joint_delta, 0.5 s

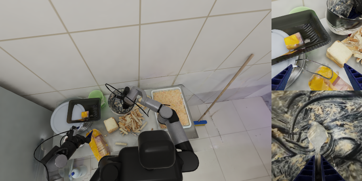R joints -98 -10 69 -44 -89 72 -100, 454 129 88, 9 31 -94, 91 -41 -4, 13. L joints 66 51 69 -129 126 53 135, 241 418 239, 74 -31 -59, -37 -93 3, 103. Camera 56 55 1244, 42 -2 -91, -8 -100 -1

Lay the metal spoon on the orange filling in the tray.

R484325461231503502647487
